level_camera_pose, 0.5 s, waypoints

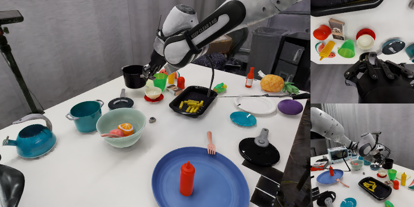R -41 370 807, -40 85 34, -65 0 -76, 27. Camera 487, -1 53 84, 100 3 0
R490593452460585534435500424027

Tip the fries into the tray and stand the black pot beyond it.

R490597452460585534435500424000
